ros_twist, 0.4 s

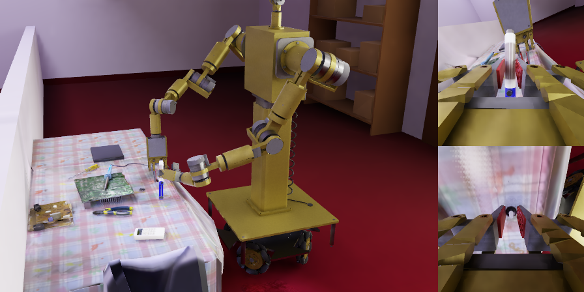R 528 -111 32, 1 7 -100, -100 9 -1, 19. L 540 54 126, 22 -94 -26, -92 -12 -36, 18. Base. Camera 915 1825 907, -32 -88 -34, -94 34 0

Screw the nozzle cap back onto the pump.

right_twist: {linear: {x: -0.002, y: 0.013, z: 0.054}, angular: {x: 0.11, y: -0.03, z: 0.01}}
right_gripper: {position: 0.012}
left_twist: {linear: {x: 0.000, y: 0.000, z: 0.000}, angular: {x: 0.00, y: 0.00, z: 0.00}}
left_gripper: {position: 0.000}
cmd_vel: {linear: {x: 0.000, y: 0.000}, angular: {z: 0.002}}
